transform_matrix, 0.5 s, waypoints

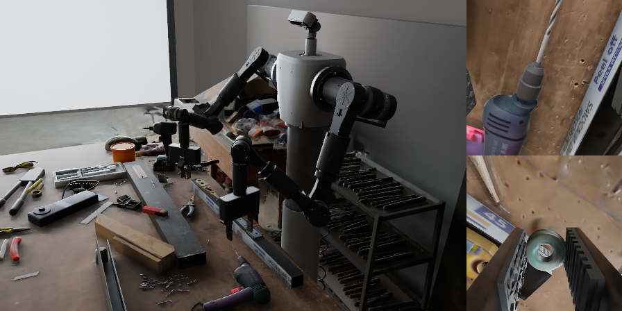R 477 -227 85, -1 -1 -100, 71 -71 0, 23. L 455 399 123, -1 0 -100, -95 -33 1, 80. Camera 944 1678 893, -32 -88 -34, -94 34 0
right matrix: 0.705 0.709 -0.014 0.477 0.709 -0.705 -0.008 -0.227 -0.016 -0.004 -1.000 0.085; gripper: 0.023
left matrix: 0.327 -0.945 -0.005 0.455 -0.945 -0.327 -0.001 0.399 -0.001 0.005 -1.000 0.123; gripper: 0.080

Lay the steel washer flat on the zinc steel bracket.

right matrix: 0.588 0.806 -0.060 0.449 0.808 -0.585 0.068 -0.073 0.020 -0.088 -0.996 0.086; gripper: 0.000
left matrix: 0.328 -0.945 -0.004 0.455 -0.945 -0.328 0.000 0.400 -0.001 0.004 -1.000 0.123
